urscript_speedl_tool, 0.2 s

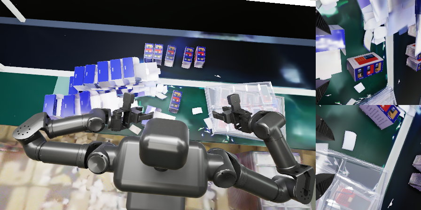R 359 998 316, -24 84 49, 93 5 37, 58. L -46 989 310, 59 70 40, 80 -40 -45, 77. Camera 1122, 1 94 33, 100 -1 0

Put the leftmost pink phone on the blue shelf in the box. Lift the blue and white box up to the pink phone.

speedl(in_tool([-0.142, 0.215, -0.039, -0.28, -0.85, 0.46]), a=5) # right
rq_move(95) # right
speedl(in_tool([-0.066, -0.038, 0.062, 1.11, -0.75, 0.00]), a=5) # left
rq_move(58) # left
